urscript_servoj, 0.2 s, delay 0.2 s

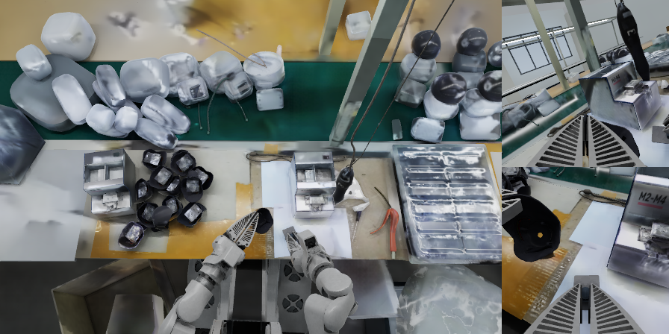R joints -122 4 -11 -153 -61 -67 62, 356 -134 58, 59 27 -76, 42 -91 0, 10. L joints 132 8 13 -126 26 -8 -13, 399 -4 133, 85 -50 -16, -52 -78 -34, 4. Camera 73 -6 1263, 40 2 -92, 5 -100 0
servoj([-2.1218, 0.0773, -0.1996, -2.6742, -1.0559, -1.1630, 1.0760]) # right
rq_move(233) # right
servoj([2.3001, 0.1408, 0.2271, -2.2037, 0.4572, -0.1380, -0.2297]) # left
rq_move(247) # left

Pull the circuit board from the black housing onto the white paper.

servoj([-2.1230, 0.0474, 0.0273, -2.6907, -0.9394, -1.1153, 1.1820]) # right
rq_move(245) # right
rq_move(255) # left
